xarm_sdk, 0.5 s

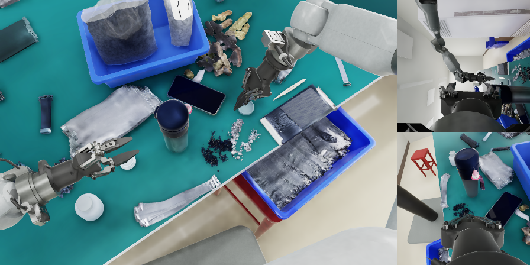R 504 -256 138, -12 58 -80, 98 -4 -18, 0. L 435 31 302, 4 -100 3, 0 -3 -100, 79. Camera 118 4 1064, 36 -14 -92, -37 -93 0
right.set_servo_cartesian([503.9, -255.7, 138.0, -167.6, -34.6, 80.7])
right.set_gripper_position(0)
left.set_servo_cartesian([435.0, 30.8, 301.8, -88.3, -0.2, -177.4])
left.set_gripper_position(747)

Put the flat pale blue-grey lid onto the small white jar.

right.set_servo_cartesian([518.9, -278.4, 114.9, -170.8, -23.5, 80.4])
right.set_gripper_position(473)
left.set_servo_cartesian([435.0, 30.9, 301.8, -88.3, -0.2, -177.5])
left.set_gripper_position(751)
